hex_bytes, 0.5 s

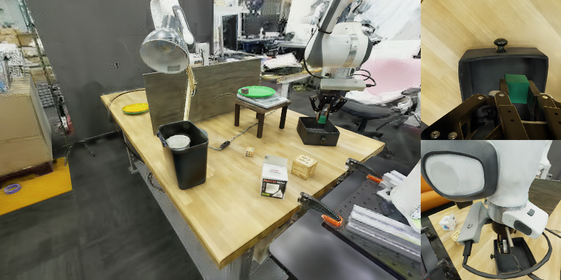R 462 354 798, 1 100 2, -97 0 24, 26. Camera 479, -1 50 87, 100 2 0

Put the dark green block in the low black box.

7B37C0878800800800FFF
